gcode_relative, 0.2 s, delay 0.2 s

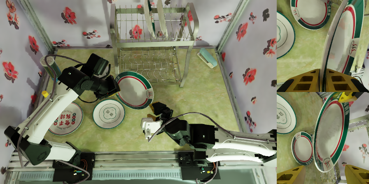R 152 -61 251, 74 58 -33, 48 -12 87, 48. L 237 87 273, 28 -47 -84, 20 -82 53, 6. Camera -171 0 951, 51 -1 -86, -1 -100 1

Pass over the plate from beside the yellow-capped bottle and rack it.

T1 G91 G1 X0.0 Y0.0 Z0.0 A0.0 B0.0 C0.0 S48.3
T2 G91 G1 X0.0 Y0.0 Z0.0 A0.0 B0.0 C0.0 S0.0
